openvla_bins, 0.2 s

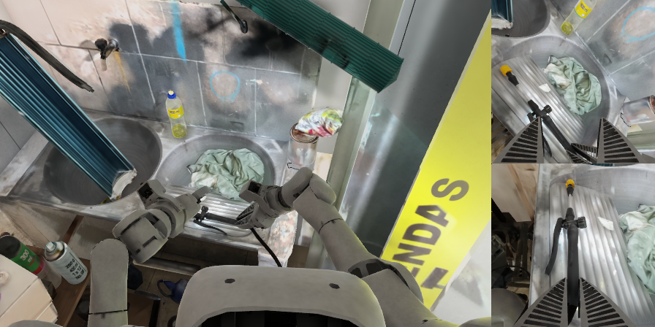R -19 182 1150, -52 38 76, 32 -74 59, 13. L -138 101 1020, 19 -10 98, 73 -66 -20, 79. Camera 1036, -2 -63 -78

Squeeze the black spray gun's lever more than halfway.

128 130 130 126 125 127 0 128 128 128 128 128 128 171
